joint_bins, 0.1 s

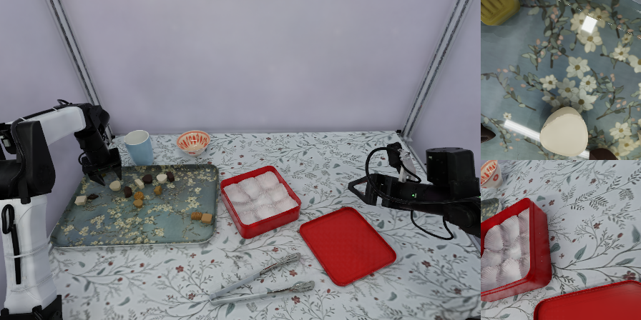R joints 13 65 34 -3 -21 21, 315 -259 161, 67 53 -52, 29 -83 -48, 92. L joints 6 130 108 -65 0 -20, 452 445 55, 8 0 -100, 43 -90 3, 47. Camera -160 14 667, 75 4 -66, 3 -100 -3

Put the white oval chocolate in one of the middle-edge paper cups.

128 128 128 128 128 128 255 128 130 127 129 127 127 130
